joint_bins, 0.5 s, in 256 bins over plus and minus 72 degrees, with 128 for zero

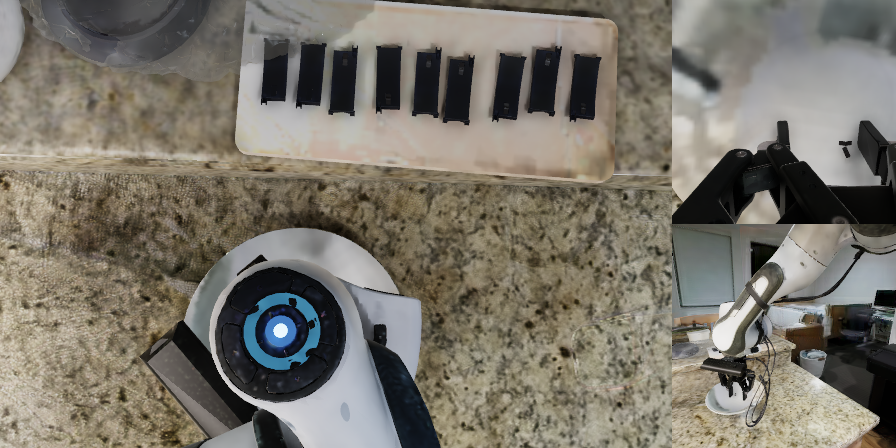R joints 24 25 1 -116 -1 141 75, 548 254 15, -1 0 -100, 75 66 -1, 54. Camera 554 222 803, 12 1 -99, 3 -100 -1

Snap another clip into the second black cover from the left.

128 128 128 128 128 128 129 68
